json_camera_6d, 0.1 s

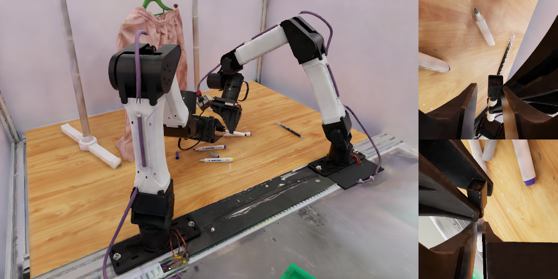R 69 -34 926, -30 93 -20, 25 28 93, 8. L 31 -28 928, 40 0 92, 17 -98 -7, 26. Camera 532, 0 -85 -52
{"right": {"position": [0.069, -0.034, 0.926], "rotation": [-0.920, -0.229, 0.318, 0.249, 0.284, 0.926], "gripper": 0.008}, "left": {"position": [0.031, -0.028, 0.928], "rotation": [-0.900, -0.181, 0.396, 0.165, -0.984, -0.073], "gripper": 0.026}}

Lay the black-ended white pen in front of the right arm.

{"right": {"position": [0.072, -0.033, 0.924], "rotation": [-0.921, -0.215, 0.326, 0.257, 0.294, 0.920], "gripper": 0.000}, "left": {"position": [0.031, -0.032, 0.929], "rotation": [-0.906, -0.190, 0.379, 0.167, -0.981, -0.094], "gripper": 0.026}}
